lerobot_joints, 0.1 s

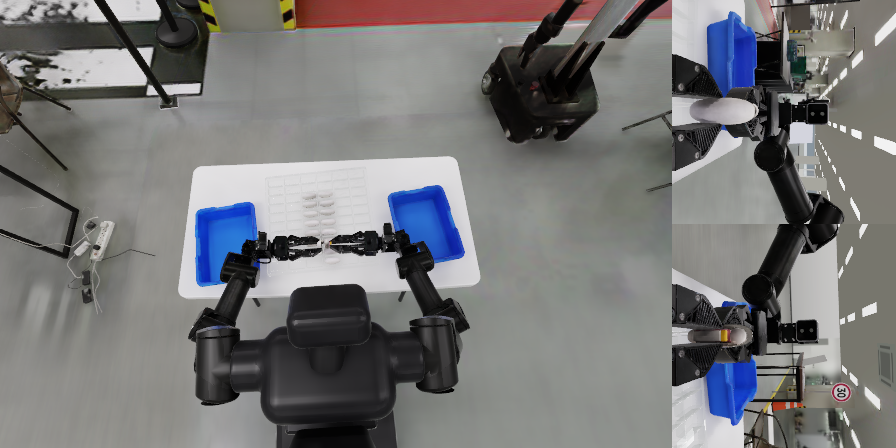R joints -14 -23 24 -70 -27 -20 76, 383 -28 176, 2 100 -1, 100 -2 -3, 12. L joints -16 23 -27 -64 27 -23 -77, 383 25 165, 1 -100 0, -100 -1 0, 22. Camera 6 -22 1328, 37 -2 -93, -5 -100 0
{"right_j1.pos": -14.1, "right_j2.pos": -23.4, "right_j3.pos": 24.5, "right_j4.pos": -69.7, "right_j5.pos": -26.6, "right_j6.pos": -20.1, "right_j7.pos": 75.8, "right_grip.pos": 12, "left_j1.pos": -15.6, "left_j2.pos": 22.8, "left_j3.pos": -26.9, "left_j4.pos": -64.4, "left_j5.pos": 26.6, "left_j6.pos": -23.3, "left_j7.pos": -77.3, "left_grip.pos": 21}

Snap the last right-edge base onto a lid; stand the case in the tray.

{"right_j1.pos": -14.0, "right_j2.pos": -22.9, "right_j3.pos": 25.0, "right_j4.pos": -70.4, "right_j5.pos": -26.1, "right_j6.pos": -19.6, "right_j7.pos": 75.0, "right_grip.pos": 0, "left_j1.pos": -15.4, "left_j2.pos": 22.7, "left_j3.pos": -27.0, "left_j4.pos": -64.8, "left_j5.pos": 26.5, "left_j6.pos": -23.2, "left_j7.pos": -77.0, "left_grip.pos": 0}
